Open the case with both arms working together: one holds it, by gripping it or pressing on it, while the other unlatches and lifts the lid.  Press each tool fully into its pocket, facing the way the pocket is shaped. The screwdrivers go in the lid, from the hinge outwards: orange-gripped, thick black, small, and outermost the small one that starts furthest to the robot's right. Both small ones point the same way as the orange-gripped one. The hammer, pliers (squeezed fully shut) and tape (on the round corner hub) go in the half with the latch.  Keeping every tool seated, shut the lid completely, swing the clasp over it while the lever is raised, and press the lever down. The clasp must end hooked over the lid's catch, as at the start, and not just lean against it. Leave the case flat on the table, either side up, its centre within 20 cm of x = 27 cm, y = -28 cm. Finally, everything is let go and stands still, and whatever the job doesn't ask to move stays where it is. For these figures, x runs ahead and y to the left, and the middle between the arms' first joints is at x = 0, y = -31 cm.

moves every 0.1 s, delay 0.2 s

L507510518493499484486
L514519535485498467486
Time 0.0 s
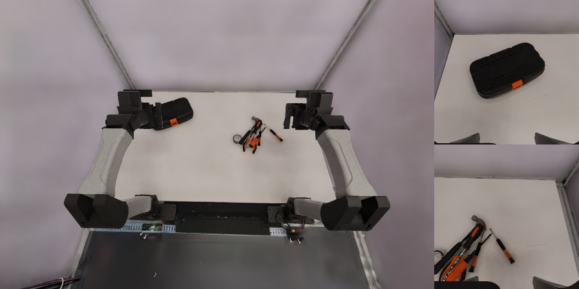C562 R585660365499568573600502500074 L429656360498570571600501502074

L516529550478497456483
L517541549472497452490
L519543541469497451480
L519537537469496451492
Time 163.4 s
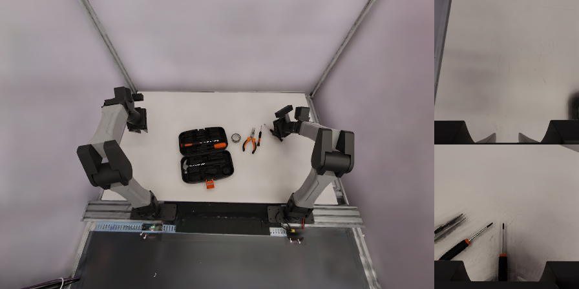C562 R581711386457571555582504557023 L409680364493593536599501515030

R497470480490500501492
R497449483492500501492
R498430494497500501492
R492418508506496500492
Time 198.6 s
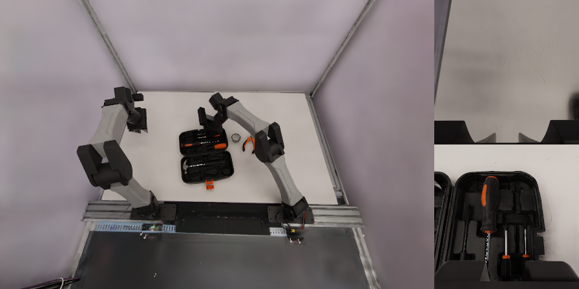C562 R490706372443581485483506598009 L409680364493593536599501515030

R492482502504500502500
R493482502504500502500
R495485501503501502500
R499491500
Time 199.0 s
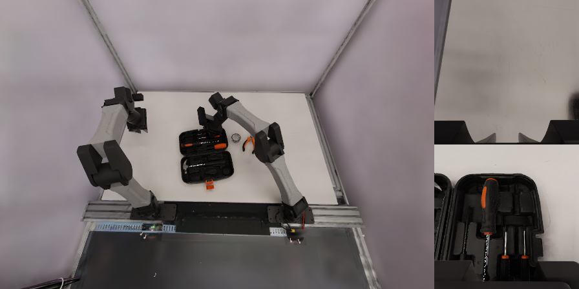C562 R489704372442580486482504598022 L409680364493593536599501515030

R501492500
R501492501
R501492501
R501492501
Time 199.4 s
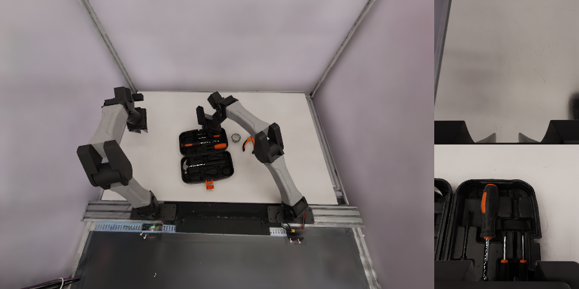C562 R488704372442580487482503598022 L409680364493593536599501515030

R501492501
R501492501
R501493501
R500495501
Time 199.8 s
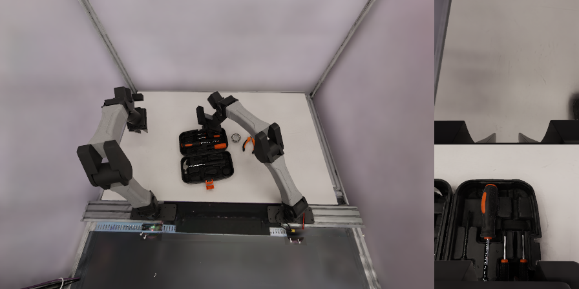C562 R488703372442580487483504598022 L409680364493593536599501515030

R499497502
R499500502
R500502501
R500502501
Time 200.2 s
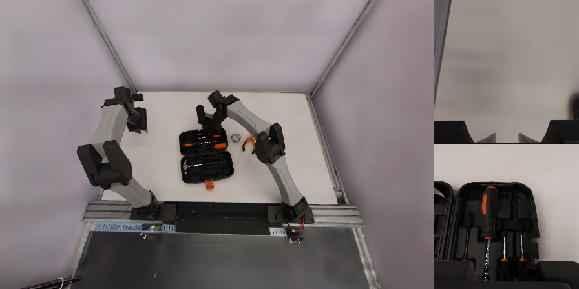C562 R488701372441580488483502599022 L409680364493593536599501515030

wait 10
R501502499
R501503499
R501503499500499499483
R501500499500499500483
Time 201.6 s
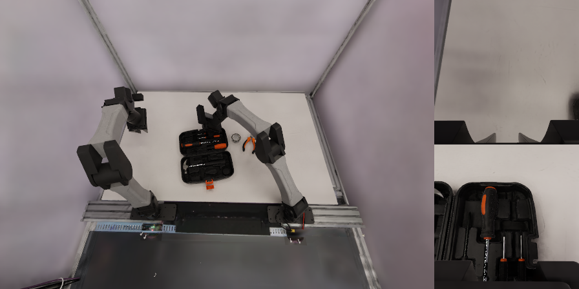C562 R488701372441580488483502599022 L409680364493593536599501515030

R500499500500499500495
R501499500500500500505
R500499500500500500505
R501499500500500500505
